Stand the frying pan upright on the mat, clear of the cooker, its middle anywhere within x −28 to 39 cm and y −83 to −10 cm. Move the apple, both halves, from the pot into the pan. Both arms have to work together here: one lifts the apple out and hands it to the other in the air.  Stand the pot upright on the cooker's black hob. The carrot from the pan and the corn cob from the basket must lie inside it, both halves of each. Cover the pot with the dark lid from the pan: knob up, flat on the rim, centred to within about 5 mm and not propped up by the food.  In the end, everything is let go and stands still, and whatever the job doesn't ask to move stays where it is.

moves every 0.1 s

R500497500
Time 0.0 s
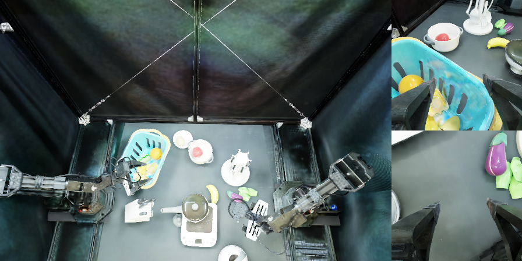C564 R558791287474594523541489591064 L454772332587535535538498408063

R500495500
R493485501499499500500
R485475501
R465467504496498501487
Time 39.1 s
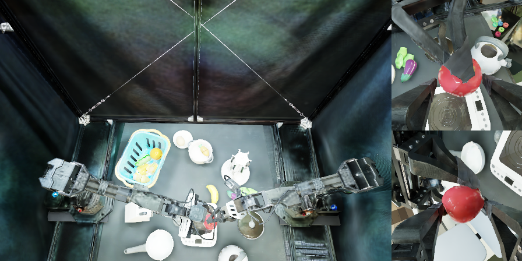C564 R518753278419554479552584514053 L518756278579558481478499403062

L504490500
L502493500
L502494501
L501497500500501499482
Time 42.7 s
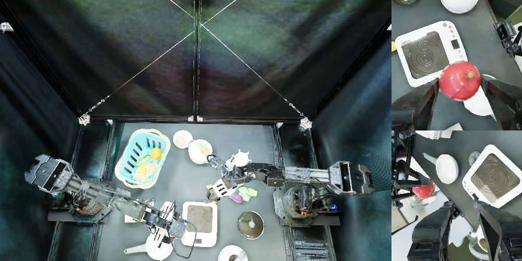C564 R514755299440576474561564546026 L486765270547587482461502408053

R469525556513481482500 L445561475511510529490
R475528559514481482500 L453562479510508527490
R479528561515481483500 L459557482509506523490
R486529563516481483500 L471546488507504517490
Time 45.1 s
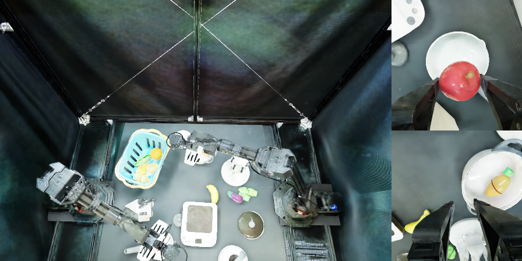C564 R506787352500600500534500594026 L467789261512599491451498413053

hold
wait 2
R500506500 L500507501
R500513501 L499515500501501499490
R501522500 L500525500
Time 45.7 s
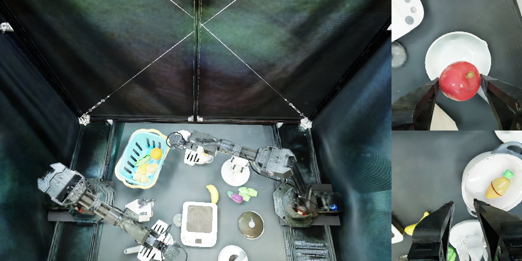C564 R505788352498600500534500594026 L467792261513599491451499413053

R502531500499499499500 L500532500
R503532500 L500531499
R504532500 L499526500
R504527499 L499517499
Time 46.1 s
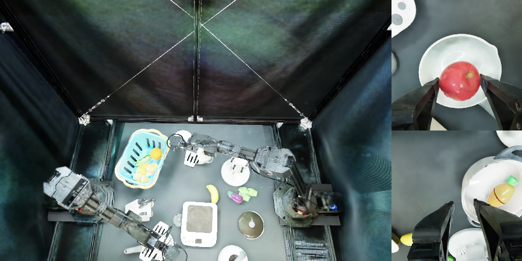C564 R505793353497600501534500594026 L467802261513599492451499413053

R505524498499499497500 L500512500
R504520498499499497500 L500506499
R504517498499499497500 L499503499
R504515497498499497500 L499502499
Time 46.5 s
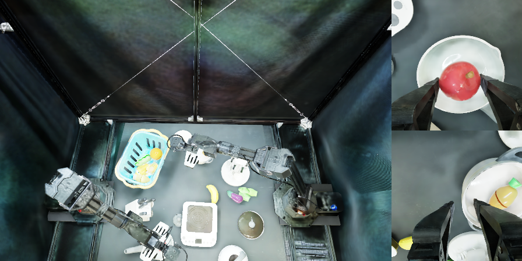C564 R505795353496600501534500594026 L467804261513599491451499413053

R504514497498499497500 L499502499
R505514497498499497500 L499502500
R504514497498499497500 L499501499
R503510499 L498502500
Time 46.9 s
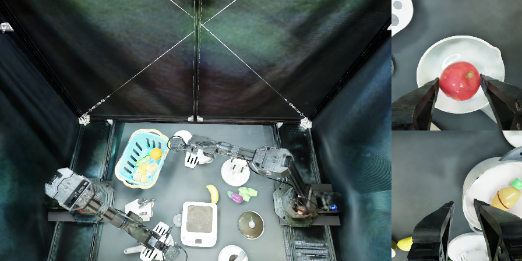C564 R505798352498600500534501594026 L467804261514599492451499413053

R502506499 L499502500
R502503500500500499474 L499501500500500500514
R502502500500500499474 L499501500500500500511
R501501501500500500487 L498501500500500501508
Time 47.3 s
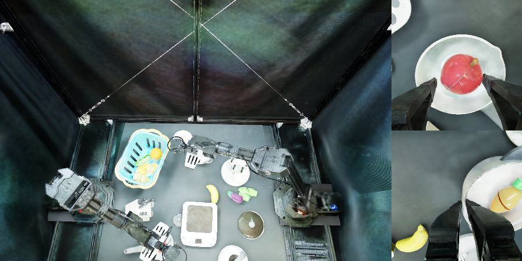C564 R506799352499600500534501594004 L467805261513599492451499413062

hold
L500498500
hold
L501498500
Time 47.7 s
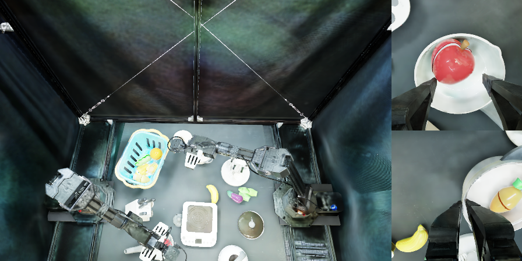C564 R506799352499600500534501594004 L467805261513599492451499413062

L502498500
hold
L502498500
L501498500
L502498500
L502499500
L502498500
L502498499
L502498499
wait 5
R500500500 L500498500
L500495500
L500485500
L501477500
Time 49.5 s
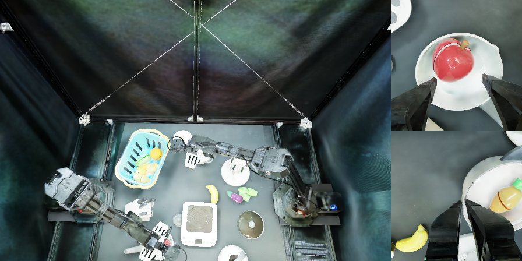C564 R506799352499600500534501594004 L466802261512599492451499413062

L501463502
L502453503498500499500
L505446513495498499500
L509442522493497499500
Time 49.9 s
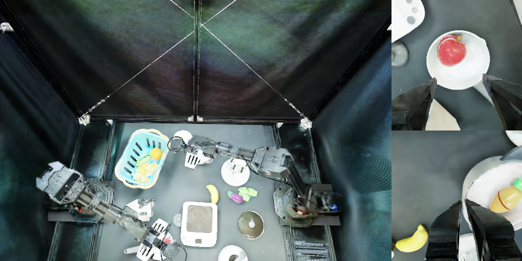C564 R506799352499600500534501594004 L467786263513599488451496413062

L512446539491495500483
L513452549490494500483
L511463561489494500490
L508470566488494500500
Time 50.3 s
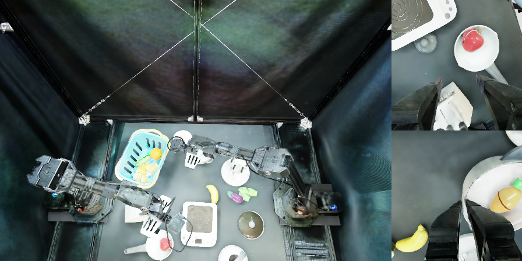C564 R506799352499600500534501594004 L472771281513597478455486412046

L502479570488494500500
L496486571488493501500
L488492570488493501500
L482496568487494501500
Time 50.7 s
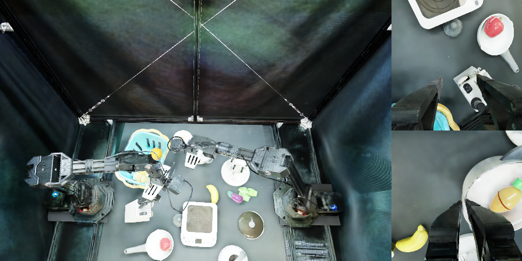C564 R506799352499600500534501594004 L470766307515593466460474412046

R501498500 L474502566487494500500
R500496500 L468508563487494501500
R500487496500499500497 L460518556487495502500
R500480492500497500497 L455523550487495503500
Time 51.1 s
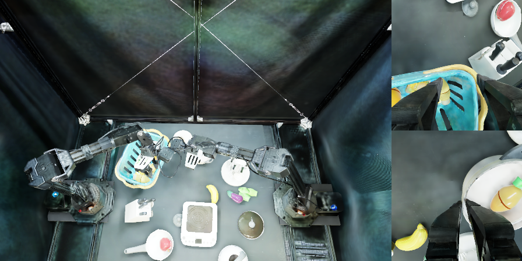C564 R507798352501600499533501594004 L459768330519588456464464414046

R499468479501493501497 L456529538487495503500
R498458468502490503497 L459531527488496503500
R497454450503486504498 L471526514491498502500
R499458437503483503498 L480522504493499502500
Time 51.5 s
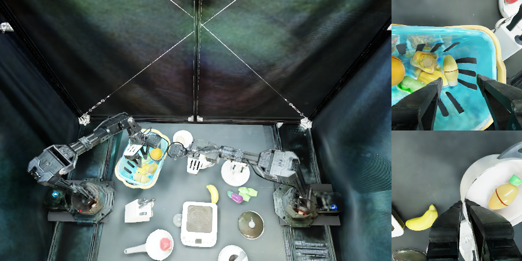C564 R508789341501600500523500597003 L447775342520584449469456416046

R502464431503482502498 L490515498495499502500
R504469428502481502498 L494510496496499502500
R505474428502482502498 L497507496496500501500
R505476428502482502498 L497506496496500501500
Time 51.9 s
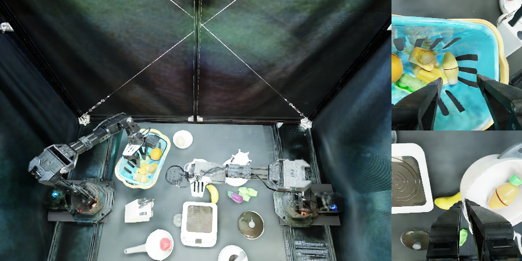C564 R509781317501600502502498600003 L446777342520583448469455416046

R506481427502482502498 L498506496497500501500
R506483427503483502498 L498506496497500502500
R506490428503483502498 L498505496
R506494429502484502498 L499503497
